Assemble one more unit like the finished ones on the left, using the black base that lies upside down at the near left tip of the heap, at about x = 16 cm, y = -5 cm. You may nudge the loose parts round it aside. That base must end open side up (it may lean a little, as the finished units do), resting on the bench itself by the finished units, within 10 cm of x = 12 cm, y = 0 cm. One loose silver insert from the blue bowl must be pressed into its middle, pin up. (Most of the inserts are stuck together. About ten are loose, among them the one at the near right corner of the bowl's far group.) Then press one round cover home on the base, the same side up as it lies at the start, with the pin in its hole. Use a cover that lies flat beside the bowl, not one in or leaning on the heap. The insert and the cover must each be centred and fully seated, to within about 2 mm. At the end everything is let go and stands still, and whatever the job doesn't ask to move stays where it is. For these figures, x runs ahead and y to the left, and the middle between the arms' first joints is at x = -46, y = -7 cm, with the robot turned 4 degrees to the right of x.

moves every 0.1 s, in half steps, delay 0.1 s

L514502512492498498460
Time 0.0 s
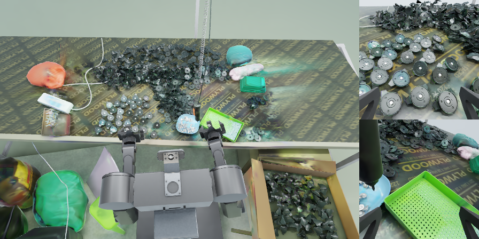C560 R546794413495537593595472517099e573789295 L428793406492535593600502508099e427792286

R499506497 L527504525484494495460
R501506498 L551494548481492493460
L569496556475492490464
L552494542486498492480
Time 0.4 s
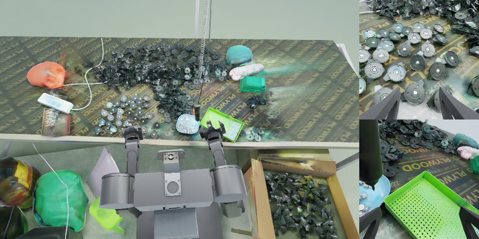C560 R546794413495537593595472517099e573789295 L431795409489548587599502512048e430793292

L548498541486496492495
L549510542474490492500
L553496544486496492500e515492571
L557492545486498492500e505486575
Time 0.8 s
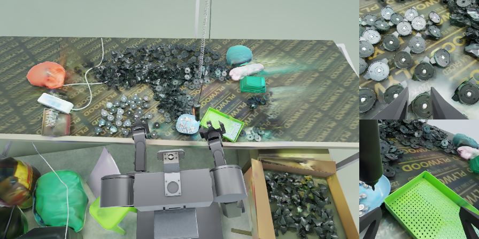C560 R546794413495537593595472517099e573789295 L441796417487563577598498518027e439793307

L546510540472496496500
L533498542485496498500
L555492545485496494500
L559508541472492493500e522468586
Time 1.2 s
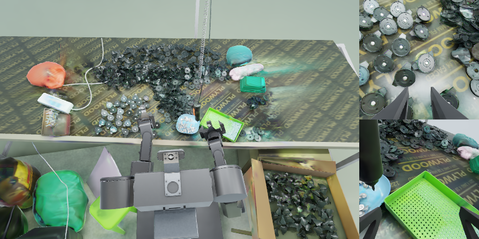C560 R546794413495537593595472517099e573789295 L448797423487574566598498522027e441790320

L552500542483498493500e503472575
L549492547485500498500
L549510540472492496500
L547504539481496496500
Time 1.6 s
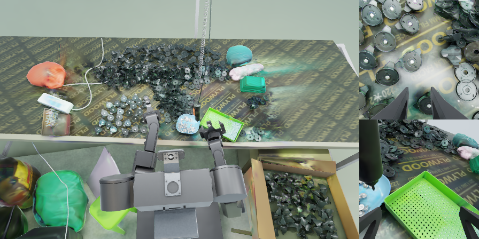C560 R546794413495537593595472517099e573789295 L456800429487585551596498527027e444784333

L548496537485496494500e511460564
L534510529480492495500e501458563
L533508535481498501500
L519500527489498498500
